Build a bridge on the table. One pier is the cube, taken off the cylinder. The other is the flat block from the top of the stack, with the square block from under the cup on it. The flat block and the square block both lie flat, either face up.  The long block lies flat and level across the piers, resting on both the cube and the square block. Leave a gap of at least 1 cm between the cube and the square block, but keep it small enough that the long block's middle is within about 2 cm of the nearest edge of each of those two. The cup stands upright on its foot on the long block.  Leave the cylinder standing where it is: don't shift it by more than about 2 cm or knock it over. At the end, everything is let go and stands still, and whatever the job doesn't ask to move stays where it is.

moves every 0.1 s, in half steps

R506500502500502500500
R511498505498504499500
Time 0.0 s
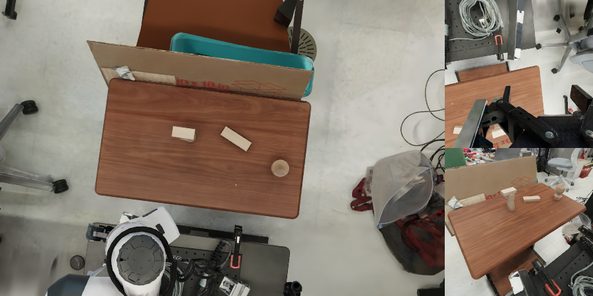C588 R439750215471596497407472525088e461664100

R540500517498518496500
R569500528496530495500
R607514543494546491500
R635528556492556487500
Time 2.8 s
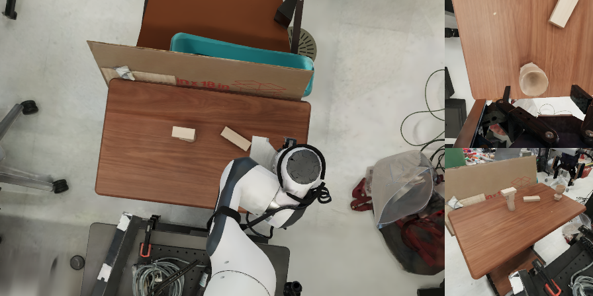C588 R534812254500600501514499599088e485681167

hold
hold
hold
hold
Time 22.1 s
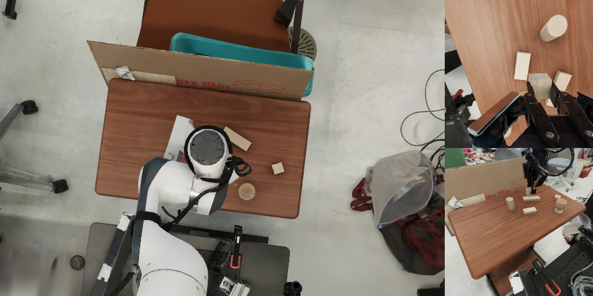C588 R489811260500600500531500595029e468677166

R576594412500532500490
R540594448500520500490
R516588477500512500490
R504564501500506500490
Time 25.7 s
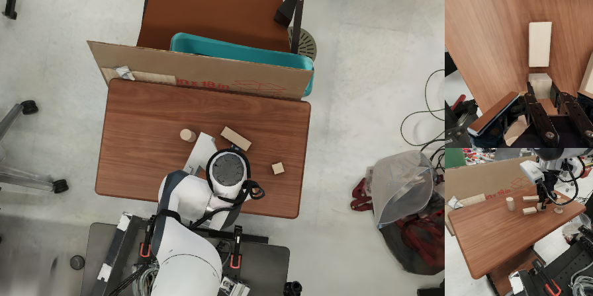C588 R497828251499600500542500591029e471681172

R500502497500500500540
R500502497500500500540
R500502497500500500540
R501490498500500500540
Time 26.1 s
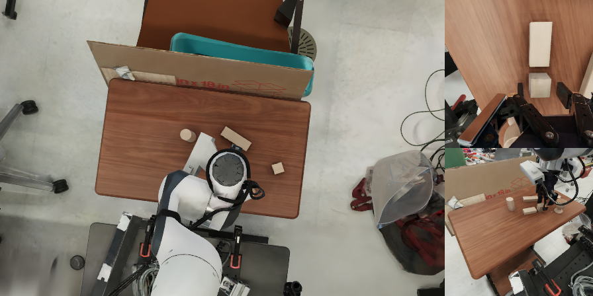C588 R497828251499600500542500591059e471681171

R503476500500498500534
R529440501501484498525
R554406500501468498516
R605410502500442497507
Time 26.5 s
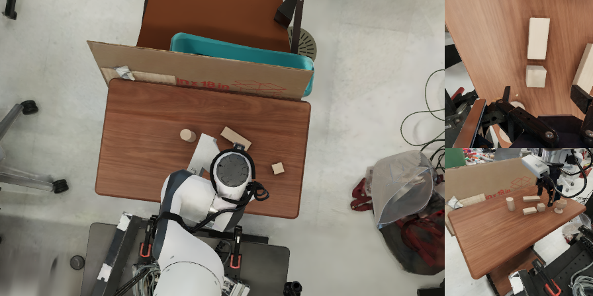C588 R499823251499600500536500593088e471679169

R646428502500420497500
R677486505500410497500
R686542506498406496500
R648592511498422496500
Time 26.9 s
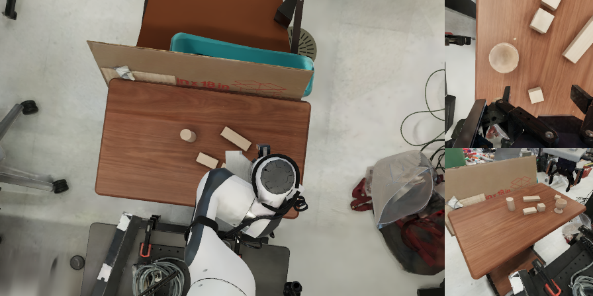C588 R523815249499600501491499600088e480678165

R608624519495440496500
R560614529498462496500
R532592538501478496500
R517558537502488494500
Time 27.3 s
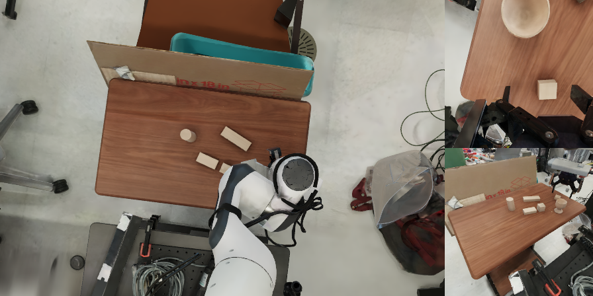C588 R532829248498600499473501596088e487686172

R514530532504492495500
R517514527504494495500
R518510523504496495500
R518512520504496495500
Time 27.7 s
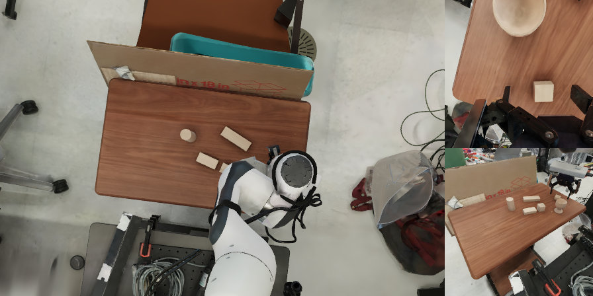C588 R532830250498600499471500596088e487688174

R515514516
R514514515
R510514510
R507510507
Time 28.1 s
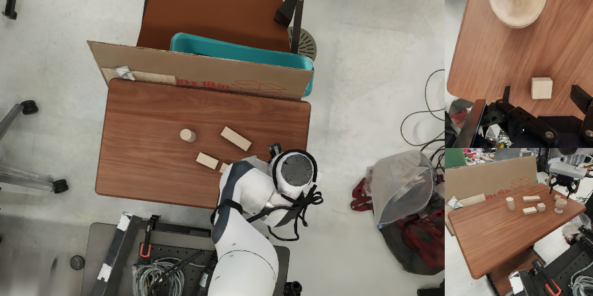C588 R534831251500600500469500595088e489689174

R502504504
hold
R497496500
R498496499
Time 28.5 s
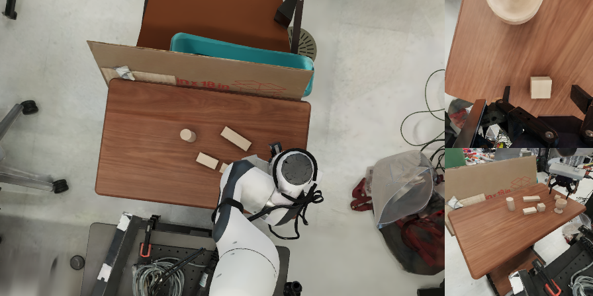C588 R534832252500600500469500595088e489690175

R498496499
R498496496
R498496496
R498496496
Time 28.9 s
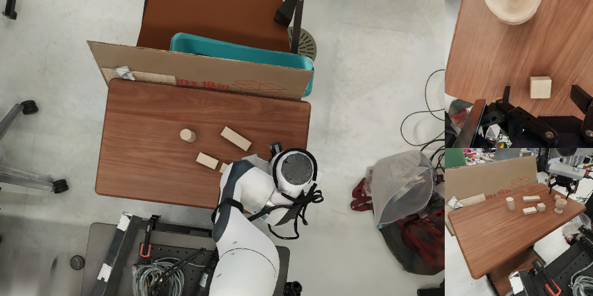C588 R534832252500600500470500595088e489690175

R498496496
R498496496
R498496496
R498496496
R498496496
R498496496
R498498496
R498498496
R498500496
R498500496
R498500496497500500460
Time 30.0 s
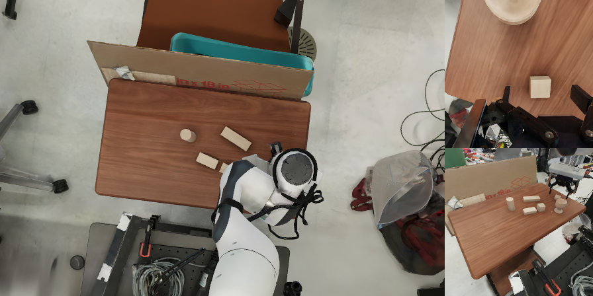C588 R534831252500600501470500595087e489690175

R498500496497500500460
R500500497499500502460
R500500497499500502460
R500498497499500502460
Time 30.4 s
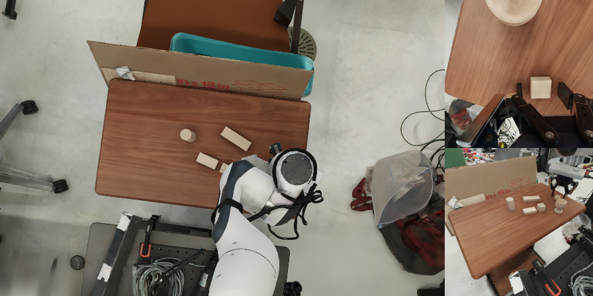C588 R534832252500600500470500595053e489690175

R500498497500500500460
R500498500500500500460
R500500500500500500462
R500488500500502500472
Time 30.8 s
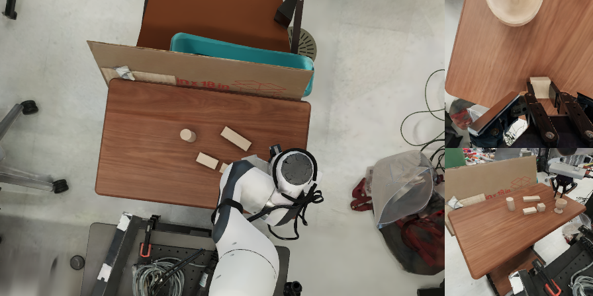C588 R534831252500600500470500595028e489689174

R497476500500502500472
R470440503500514500472
R441410507500524500490
R387412509500546500490
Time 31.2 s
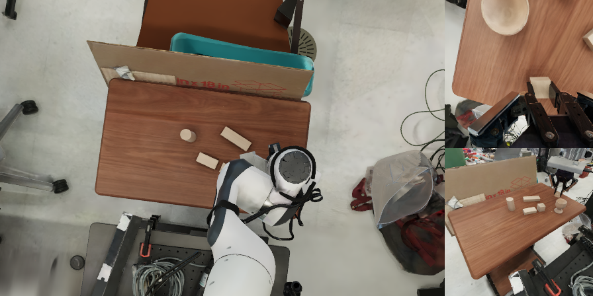C588 R532826252500600499475501597028e487687173

R344426511500562500490
R315458509500574500490
R305482507500578500490
R320506506502576501490
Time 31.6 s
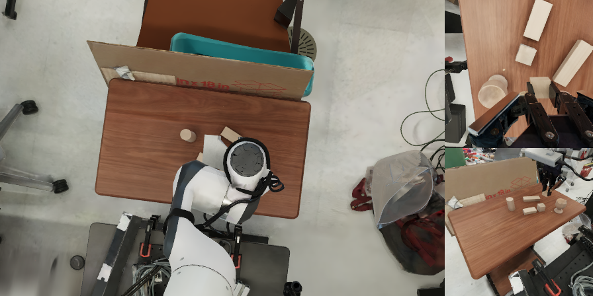C588 R503817255500600498513502599028e473679168

R341520508503572500490
R394538510504556501490
R437554511506538499490
R481552513507524500490
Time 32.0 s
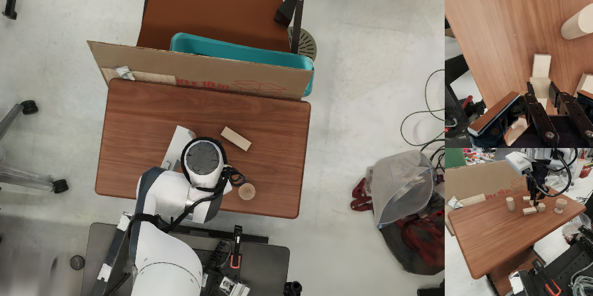C588 R484820254500600497537503593028e466678168

R503550517507514500490
R509538519507508500490
R506528522506506502490
R504520522506504502490
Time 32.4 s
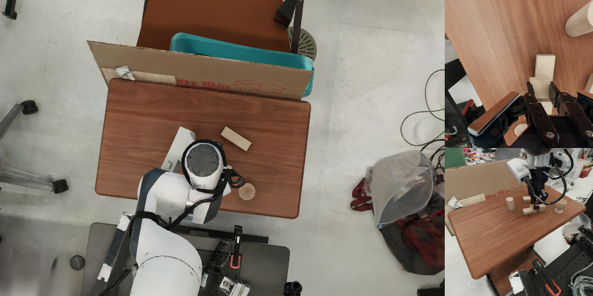C588 R485824253501600497540503591028e465680170

R502516524506504502490
R501514526507504500490
R501514526507504500490
R501514526506502502490
R502514524506502502490
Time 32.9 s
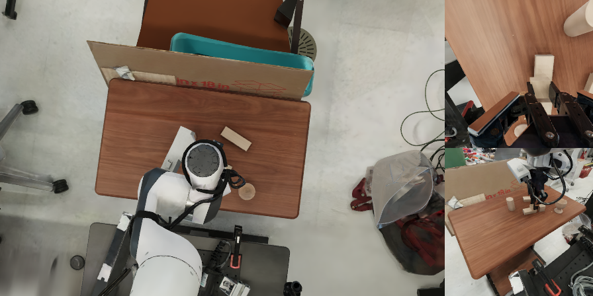C588 R485824254501600498541502591028e465680171

R502514521
R502510518
R501506513
R499502509
